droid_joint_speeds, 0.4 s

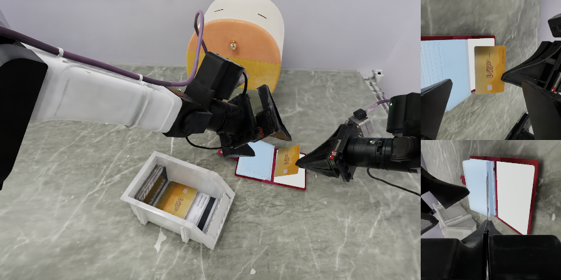R joints -10 95 38 3 -47 32, 327 -226 57, 52 65 -55, -18 -55 -81, 0. L joints -44 125 85 5 16 -53, 357 -149 78, 36 -75 -56, -17 -64 75, 91. Camera -14 -20 501, 66 -1 -75, 1 -100 3

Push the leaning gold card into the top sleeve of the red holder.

[0.06, 0.04, 0.09, -0.06, 0.00, 0.03, 1.00, 0.00, 0.03, 0.00, 0.00, -0.01, -0.02, 0.00]
